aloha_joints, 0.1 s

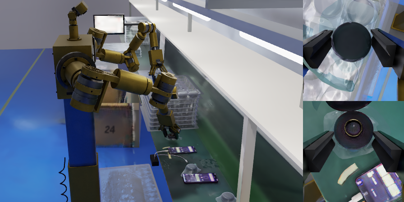R joints -22 93 4 -50 61 51 14, 459 80 51, 27 43 -86, 86 -52 1, 55. L joints 24 48 -65 -96 -79 121 17, 444 421 264, 10 -32 -94, -95 -32 0, 56. Camera 83 -1766 958, 13 93 -34, 99 -14 0
[0.412, 0.832, -1.139, -1.680, -1.373, 2.110, 0.289, 0.61, -0.391, 1.631, 0.062, -0.874, 1.064, 0.893, 0.252, 0.60]

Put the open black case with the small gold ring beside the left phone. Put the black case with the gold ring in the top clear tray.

[0.412, 0.832, -1.139, -1.680, -1.373, 2.110, 0.289, 0.42, -0.392, 1.633, 0.062, -0.872, 1.064, 0.893, 0.252, 0.42]
